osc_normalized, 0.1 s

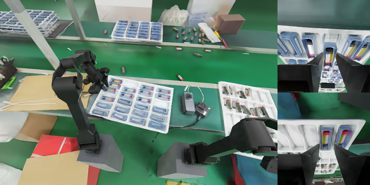R 74 -514 64, 37 -2 -93, 12 99 2, 32. L 330 252 61, -6 -37 -93, 99 -12 -2, 24. Camera -121 5 700, 57 6 -82, 10 -99 0

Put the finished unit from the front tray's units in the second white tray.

[0.131, 0.023, 0.042, 0.002, 0.000, 0.119, 0.18, 0.022, -0.059, 0.038, 0.012, -0.001, 0.010, 0.68]
